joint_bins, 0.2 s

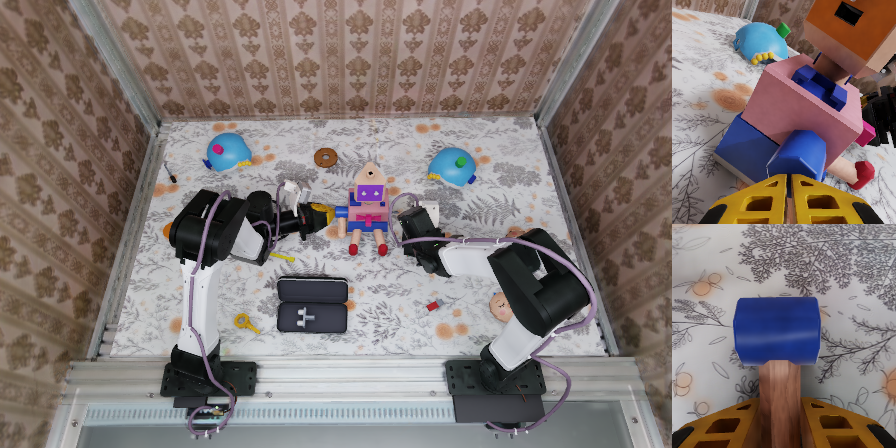R joints 30 95 37 3 22 27, 336 -181 21, 64 -7 -77, -6 -100 4, 18. L joints -18 128 46 72 55 -20, 384 44 63, 29 -95 -11, -82 -30 49, 0. Camera -154 6 958, 49 2 -87, 0 -100 -3

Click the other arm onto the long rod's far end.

131 129 128 129 130 128 0 128 128 128 128 128 128 0
